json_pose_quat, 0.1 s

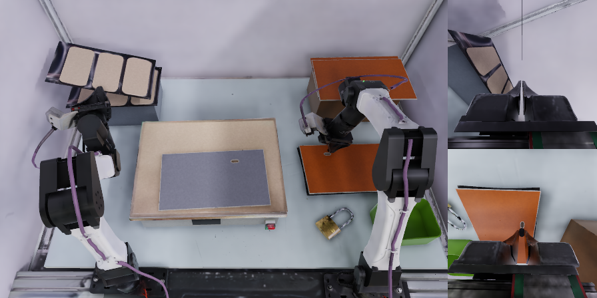R 401 -260 65, -5 34 -94, 99 11 -1, 12. L 471 432 226, 88 46 12, 3 -30 95, 2. Camera -169 34 937, 54 3 -84, 4 -100 -2
{"right": {"position": [0.401, -0.260, 0.065], "rotation": [0.134, -0.657, -0.733, -0.115], "gripper": 0.012}, "left": {"position": [0.471, 0.432, 0.226], "rotation": [0.294, 0.422, 0.512, 0.688], "gripper": 0.002}}

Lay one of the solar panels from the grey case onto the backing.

{"right": {"position": [0.403, -0.252, 0.057], "rotation": [0.124, -0.665, -0.726, -0.121], "gripper": 0.000}, "left": {"rotation": [0.294, 0.422, 0.511, 0.688], "gripper": 0.000}}
